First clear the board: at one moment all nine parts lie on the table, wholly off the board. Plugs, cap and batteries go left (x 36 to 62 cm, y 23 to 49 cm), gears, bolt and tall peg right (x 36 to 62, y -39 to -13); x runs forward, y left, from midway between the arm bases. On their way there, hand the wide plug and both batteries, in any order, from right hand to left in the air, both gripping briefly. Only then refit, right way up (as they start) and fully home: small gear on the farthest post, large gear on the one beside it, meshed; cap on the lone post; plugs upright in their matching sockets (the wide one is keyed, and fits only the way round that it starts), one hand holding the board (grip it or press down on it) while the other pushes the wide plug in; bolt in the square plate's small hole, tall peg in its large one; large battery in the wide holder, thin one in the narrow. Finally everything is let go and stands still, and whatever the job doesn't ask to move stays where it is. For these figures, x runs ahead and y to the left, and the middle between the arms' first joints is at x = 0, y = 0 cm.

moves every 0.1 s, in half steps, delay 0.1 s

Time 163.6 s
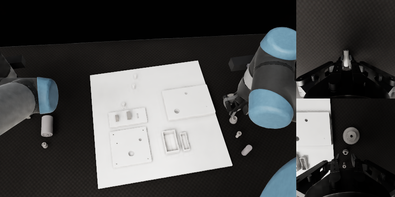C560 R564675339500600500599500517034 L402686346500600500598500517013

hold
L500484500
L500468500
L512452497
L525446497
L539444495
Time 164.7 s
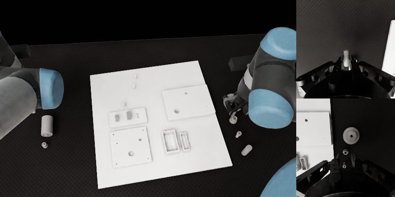C560 R564675339500600500599500517034 L412671344500600500599500517013

hold
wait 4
L516500504
L557500511
L619502518
L681504520
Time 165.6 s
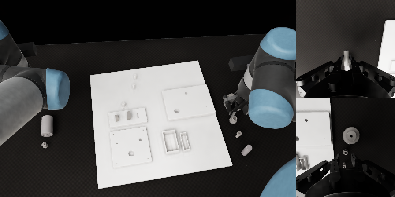C560 R564675339500600500599500517034 L422671345500600500598500517013

L730508511
L765510493
L784510468
L785510439
L772510418
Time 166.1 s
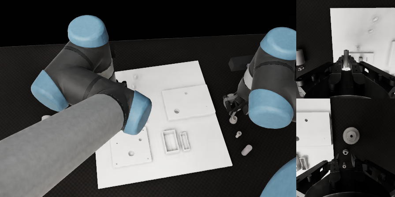C560 R564675339500600500599500517034 L480673341500600500599500517013

L743510402
L703508399
L654506412
L595506443
L543504477
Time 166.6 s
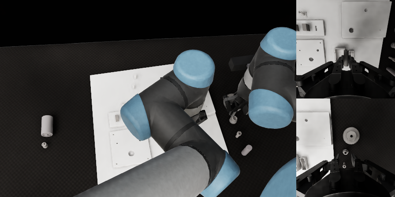C560 R564675339500600500599500517034 L523674321500600500599500517013

L512502497
L504502502
L504502502
hold
hold
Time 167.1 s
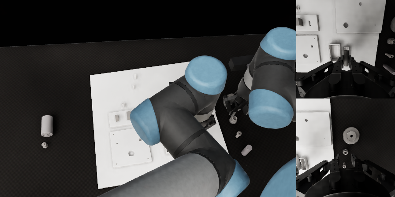C560 R564675339500600500599500517034 L524674320500600500599500517013

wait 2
L500514500
L500536500
L498546500
L498532500
L498512498
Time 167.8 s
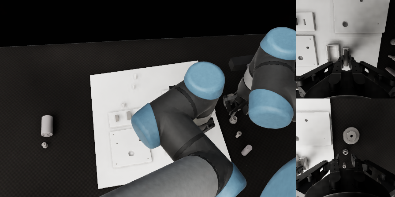C560 R564675339500600500599500517034 L525680320500600500599500517013

L498504498
hold
L496502498
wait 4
L500500500
L500502500
hold
L500504500
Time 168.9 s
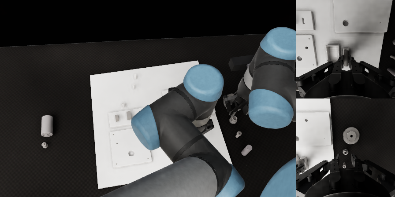C560 R564675339500600500599500517034 L524681320500600500599500517013

L500504500
L500504500
L498504500
L498506500
L500506500
L500504500
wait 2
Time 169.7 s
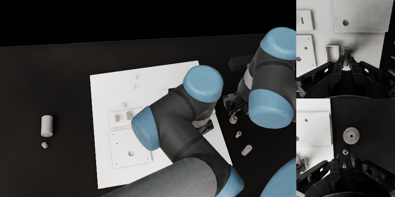C560 R564675339500600500599500517034 L524682320500600500599500517013

L500502500
L500504500
L500506500
L500506500
L500504500
L500504500
L500504500
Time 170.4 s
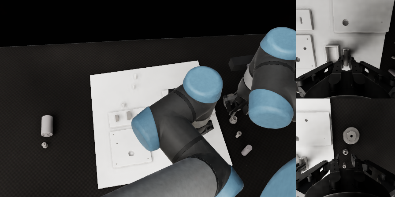C560 R564675339500600500599500517034 L524682320500600500599500517013

L500504500
hold
hold
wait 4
L498502500500500500514
L498502500500500500509
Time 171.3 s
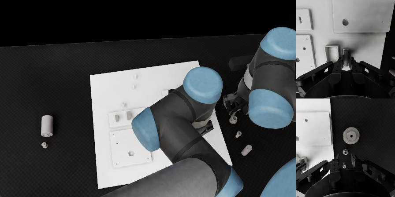C560 R564675339500600500599500517034 L524683320500600500599500517013

L500500500500500500509
hold
hold
hold
hold
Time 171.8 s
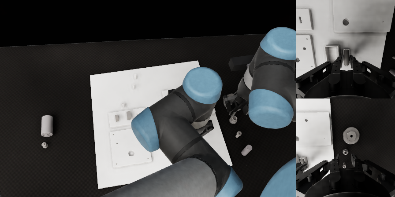C560 R564675339500600500599500517034 L524683320500600500599500517023

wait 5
L500484500
L500470500
L488452501
L476444499
L462444499
L454448499
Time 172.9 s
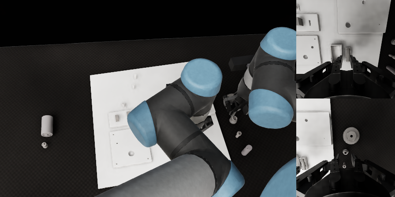C560 R564675339500600500599500517034 L521674320500600500599500517023

L454460500
L460466499
L476482499
L488490499
L496498500
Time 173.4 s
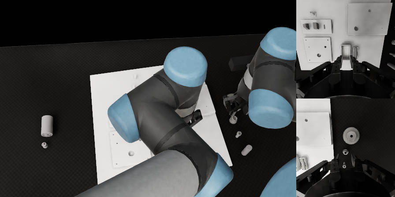C560 R564675339500600500599500517034 L514668320500600500599500517023

hold
hold
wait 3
L479502508
L420506527
L337512547
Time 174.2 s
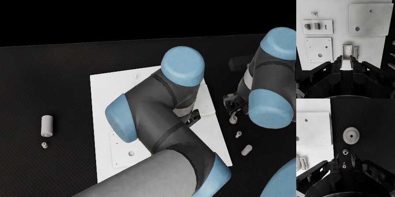C560 R564675339500600500599500517034 L509668321500600500599500517023

L262518552
L216522534
L197524504
L207524471
L247524445
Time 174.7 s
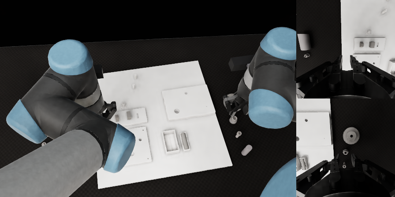C560 R564675339500600500599500517034 L447673326500600500599500517023

L304520438
L379512453
L448504480
L488500497
hold
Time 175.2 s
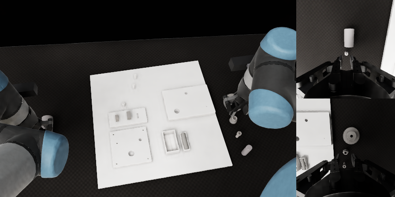C560 R564675339500600500599500517034 L421676317500600500598500517023

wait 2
L502524502
L502564502
L502580500
L500552498
L500516498
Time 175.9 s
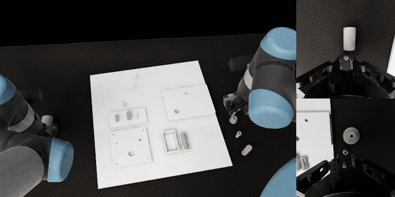C560 R564675339500600500599500517034 L421686318500600500598500517023

hold
hold
hold
L500502500500500500477
L500502500500500500477
L500502500500500500478
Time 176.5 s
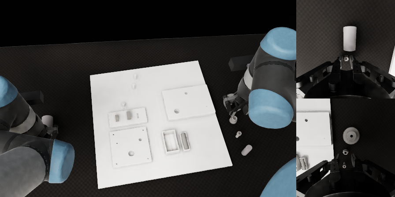C560 R564675339500600500599500517034 L421686318500600500599500517012

L500498498500500500488
L500500498500500500488
L500500500500500500488
L500500500
hold
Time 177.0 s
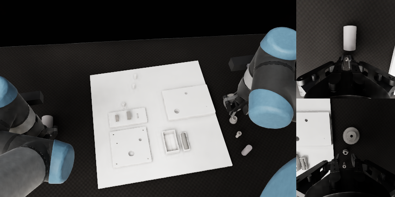C560 R564675339500600500599500517034 L421686317500600500599500517012

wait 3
L504480502
L509460505
L526444517
L541442527
L547448530
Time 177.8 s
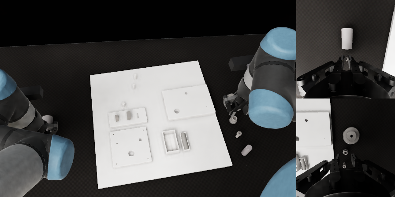C560 R564675339500600500599500517034 L425678319500600500598500517012

L543456527
L524474517
L511488509
hold
hold
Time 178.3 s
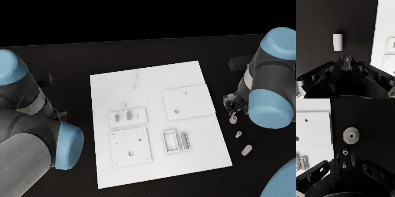C560 R564675339500600500599500517034 L430673323500600500599500517012

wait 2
L525498523
L588504573
L670514627
L732530647
L741540626
L680538576
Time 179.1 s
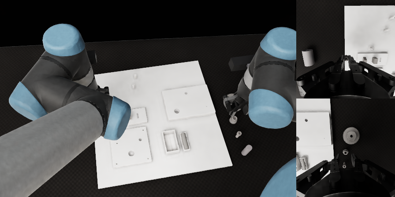C560 R564675339500600500599500517034 L467677347500600501599499517012

L587522531
L522508505
L498504500
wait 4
L500502500
L500504500
L500504500
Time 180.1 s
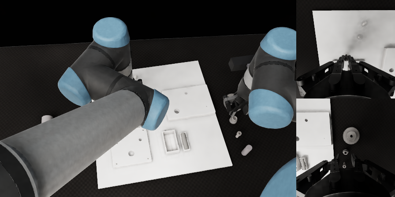C560 R564675339500600500599500517034 L478680351500600500599500517012

L500504500
hold
L500504500
hold
hold
L500502498
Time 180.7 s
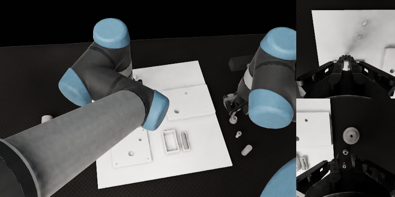C560 R564675339500600500599500517034 L478680351500600500599500517012

L500504498
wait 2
L500502500
L500504500
L500504500
L500504500
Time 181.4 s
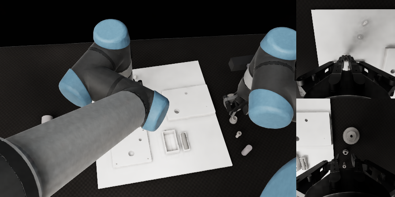C560 R564675339500600500599500517034 L478681351500600500598500517012

hold
L500504500
hold
hold
L500502500
hold
hold
L500500500
L500500500
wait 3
L500498500500500500539
L500498500500500500539
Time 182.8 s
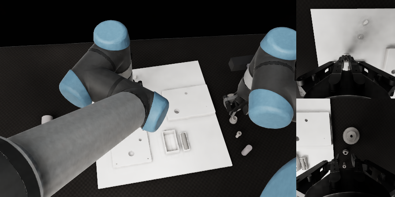C560 R564675339500600500599500517034 L478682351500600500598500517012

L500498500500500500539
L500498500500500500528
L500498500500500500515
hold
hold
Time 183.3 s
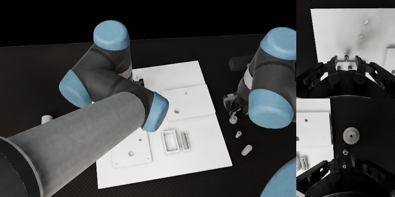C560 R564675339500600500599500517034 L477682351500600500598500517050

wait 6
L500484500
L500468500
L490450497
L480442496
L465442490
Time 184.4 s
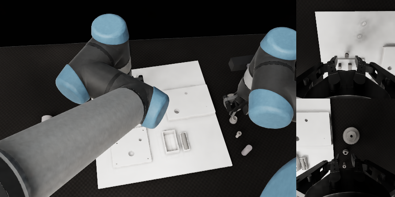C560 R564675339500600500599500517034 L476674350500600500599500517050

L455448487
L455462487
L461470487
L477486493
L489494495
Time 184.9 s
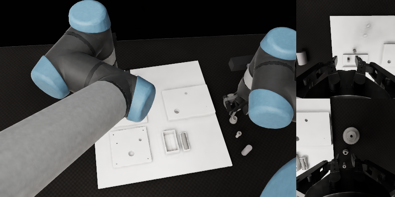C560 R564675339500600500599500517034 L468665348500600501599500517050

L496504498
L496504498
L498504500
L498504500
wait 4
L470506496
L395520481
L308534457
L263542429
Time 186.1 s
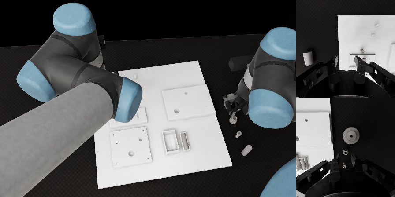C560 R564675339500600500599500517034 L451669344500600500599500517050

L278538417
L349526432
L430508465
L485498492
L500496500
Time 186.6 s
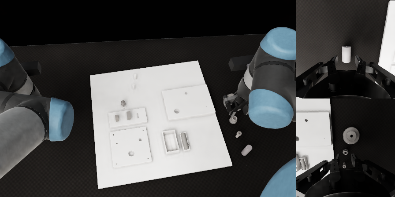C560 R564675339500600500599500517034 L420674332500600500598500517050

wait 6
L502522502
L502562502
L502578500500502500500
L500554496
L500518498
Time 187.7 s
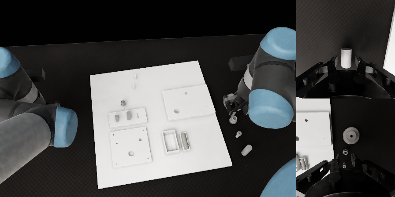C560 R564675339500600500599500517034 L420684332500600501599500517050

L500504498
L500504498
L500504498
L500504498
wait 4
L500500500500500500460
L500500500500500500460
L500500500500500500460
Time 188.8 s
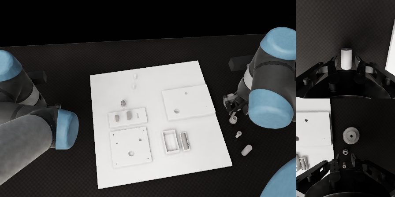C560 R564675339500600500599500517034 L420684332500600501599500516034

L500500500500500500466
L500500500500500500470
L500500500500500500470
L500500500500500500470
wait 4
L500480500
L502460500
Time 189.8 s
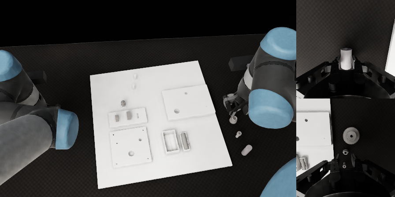C560 R564675339500600500599500517034 L420684332500600500599500516030

L518438498
L536432498
L553430496
L561434497
L557446497
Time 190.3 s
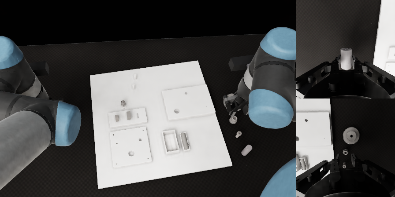C560 R564675339500600500599500517034 L428671331500600500599500516030

L549454498
L526472499
L512484501
L502494504
L500494504
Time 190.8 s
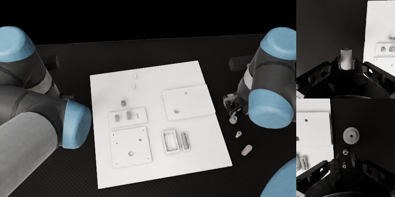C560 R564675339500600500599500517034 L435665330500600500599500516030

L500494504
L500494502
L500496502
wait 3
L522502505
L577510513
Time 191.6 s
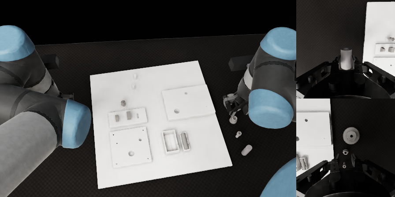C560 R564675339500600500599500517034 L435665330500600500599500516030

L657520519
L728532511
L771540488
L783544459
L764544435
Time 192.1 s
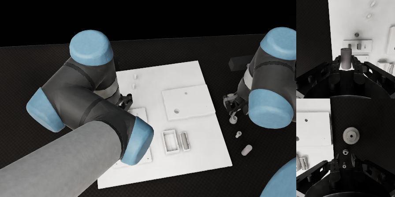C560 R564675339500600500599500517034 L477671331500600501599500517030

L716538427
L640526444
L564512473
L515506494
hold
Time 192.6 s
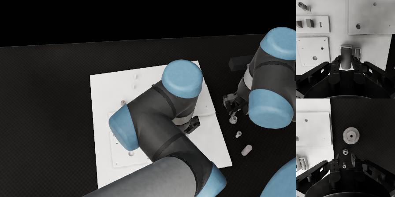C560 R564675339500600500599500517034 L514676320500600501599500516030

hold
L500504500
L500504500
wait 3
L500502500
L500504498
L500504498
L498504498
L498504500
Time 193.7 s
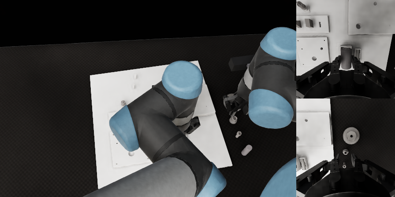C560 R564675339500600500599500517034 L514677320500600501599500516030

L498504500
L498504500
hold
L498504500
hold
hold
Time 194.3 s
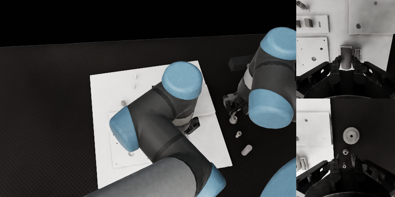C560 R564675339500600500599500517034 L514678320500600501599500516030

hold
L500504500
L500506500
L500506500
L500506498
L500506500
L500506500
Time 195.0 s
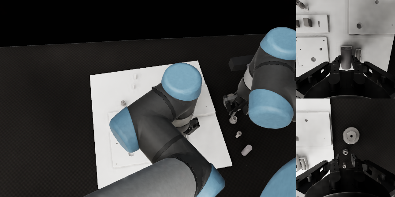C560 R564675339500600500599500517034 L514679320500600501599500516030

L500506500
L500504500
L500506500
L500506500
L500506498
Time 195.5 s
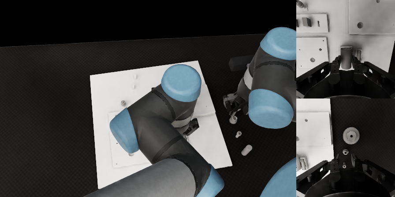C560 R564675339500600500599500517034 L514680320500600501599500516030

L500506498
L502506500
L502506500
L502506500
L502504500
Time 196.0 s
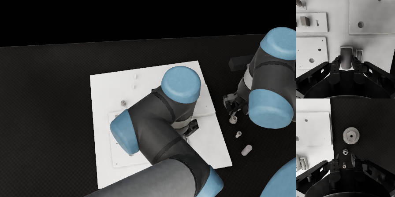C560 R564675339500600500599500517034 L514681320500600501599500516030

L502504500
hold
L500502498
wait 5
L502500500500498500514
L502500500500498500512
